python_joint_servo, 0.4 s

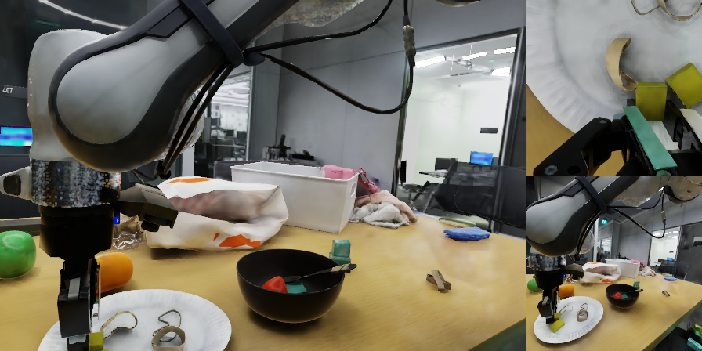R joints 22 16 11 -119 -6 134 -26, 486 320 21, -1 0 -100, -89 45 1, 26. Camera 97 478 279, 62 -77 -13, -77 -63 6
arm.servo_j([0.392, 0.272, 0.192, -2.069, -0.113, 2.339, -0.451])
arm.gripper.move(0.026)

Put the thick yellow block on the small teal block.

arm.servo_j([0.369, 0.131, 0.197, -2.061, -0.071, 2.197, -0.459])
arm.gripper.move(0.000)
